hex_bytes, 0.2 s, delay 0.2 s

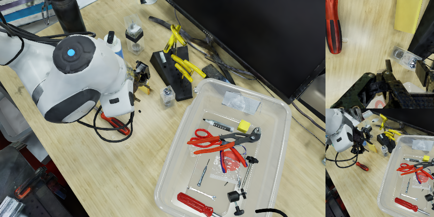R -62 666 392, 24 92 31, 56 -40 73, 42. Camera 813, 0 89 46, 100 0 0

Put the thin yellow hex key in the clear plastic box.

78F8E37FF7527FC80184F
